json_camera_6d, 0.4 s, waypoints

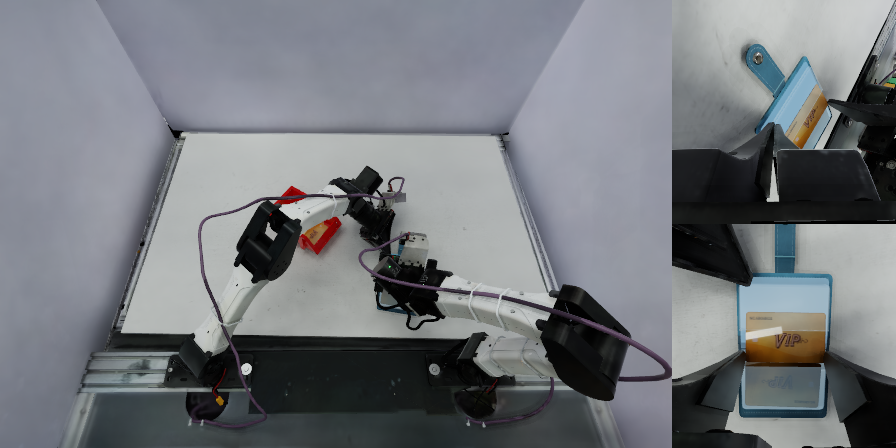R 171 148 874, 12 -20 97, 99 13 -9, 84. L 144 72 929, 71 57 41, 45 8 -89, 0. Camera 857, 0 -51 -86
{"right": {"position": [0.171, 0.148, 0.874], "rotation": [0.108, -0.970, -0.216, 0.987, 0.131, -0.094], "gripper": 0.084}, "left": {"position": [0.144, 0.072, 0.929], "rotation": [0.541, -0.817, 0.199, 0.449, 0.080, -0.890], "gripper": 0.000}}

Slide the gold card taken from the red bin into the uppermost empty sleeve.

{"right": {"position": [0.171, 0.134, 0.881], "rotation": [0.103, -0.962, -0.253, 0.987, 0.130, -0.094], "gripper": 0.073}, "left": {"position": [0.140, 0.081, 0.942], "rotation": [0.550, -0.807, 0.216, 0.476, 0.091, -0.875], "gripper": 0.000}}
